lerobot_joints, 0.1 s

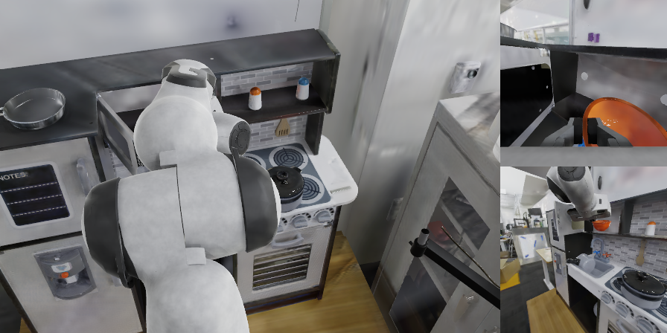R joints -8 16 -8 -111 107 144 -85, 695 -140 285, 87 33 -37, 39 -91 10, 5. Camera -194 58 991, 65 -32 -69, -42 -91 2
{"j1.pos": -7.8, "j2.pos": 15.9, "j3.pos": -7.9, "j4.pos": -111.1, "j5.pos": 106.8, "j6.pos": 143.7, "j7.pos": -84.6, "grip.pos": 7}

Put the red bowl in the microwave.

{"j1.pos": -7.1, "j2.pos": 23.8, "j3.pos": -7.9, "j4.pos": -101.1, "j5.pos": 103.2, "j6.pos": 145.1, "j7.pos": -80.0, "grip.pos": 2}
